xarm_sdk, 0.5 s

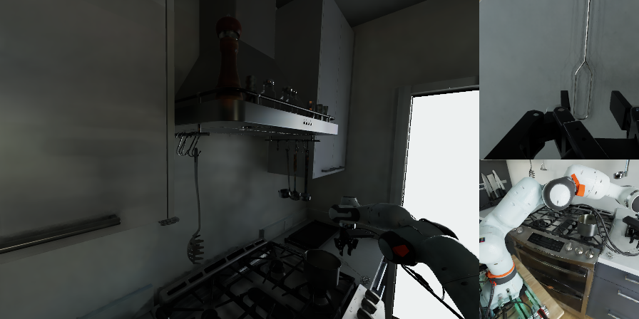R 672 -367 60, -1 1 -100, 36 93 1, 47. Camera -6 688 703, 89 -45 -9, -45 -89 2
arm.set_servo_cartesian([672.1, -367.0, 59.9, 179.5, -0.7, 158.7])
arm.set_gripper_position(456)

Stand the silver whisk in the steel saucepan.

arm.set_servo_cartesian([674.5, -367.0, 15.9, 180.0, -0.1, 159.0])
